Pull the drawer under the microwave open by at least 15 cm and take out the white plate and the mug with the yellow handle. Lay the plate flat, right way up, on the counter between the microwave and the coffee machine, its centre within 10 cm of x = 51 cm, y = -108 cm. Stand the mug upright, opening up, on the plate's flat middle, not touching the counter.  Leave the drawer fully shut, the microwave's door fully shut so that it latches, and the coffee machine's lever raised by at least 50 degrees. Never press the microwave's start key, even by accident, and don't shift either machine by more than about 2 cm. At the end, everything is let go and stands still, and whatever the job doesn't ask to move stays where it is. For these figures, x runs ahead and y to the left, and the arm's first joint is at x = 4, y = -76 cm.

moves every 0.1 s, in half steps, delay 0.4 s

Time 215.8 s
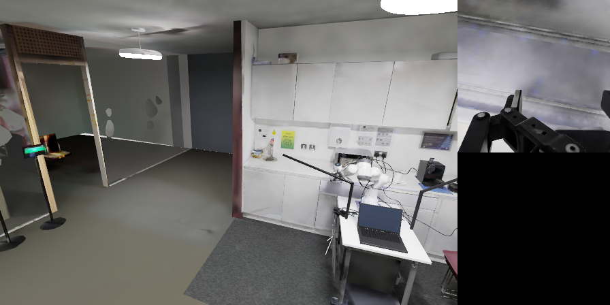C517 R830796891529585544406516530088e820698755

hold
hold
hold
hold
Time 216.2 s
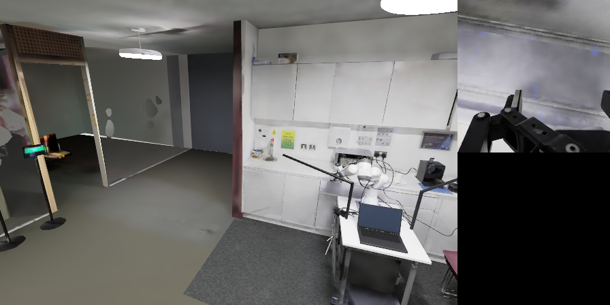C517 R829796891528585545406516530088e820698755

hold
hold
hold
hold
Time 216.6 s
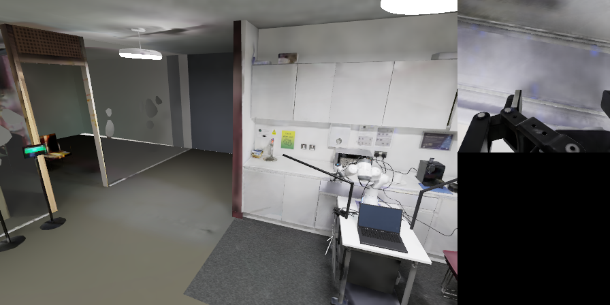C517 R829796891528585545406516530088e820698755

hold
hold
hold
hold
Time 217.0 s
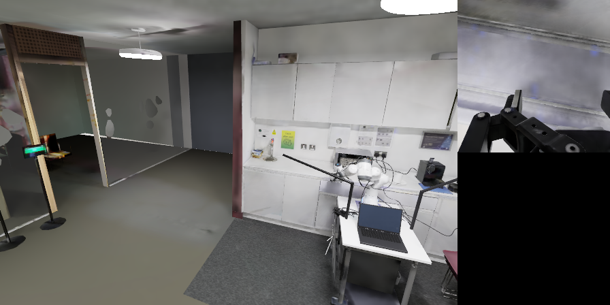C517 R829796891528585545406516530088e820698755

hold
